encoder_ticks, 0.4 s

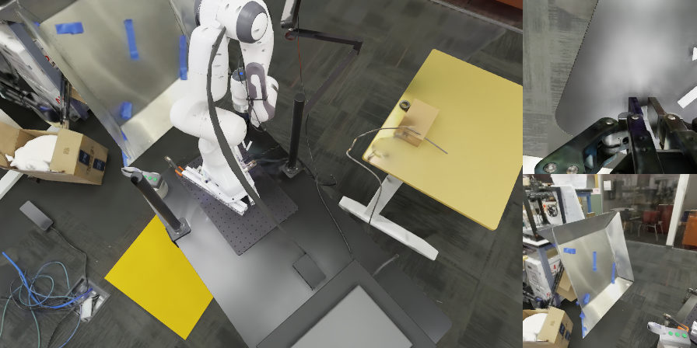R joints -61 21 -16 -157 -119 188 17, 124 -221 26, 0 0 -100, -40 92 0, 13. Camera -615 259 1280, 37 -28 -89, -63 -78 -1
1357,2288,1863,264,699,4185,2246,13

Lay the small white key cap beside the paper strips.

1357,2291,1864,267,701,4185,2244,11
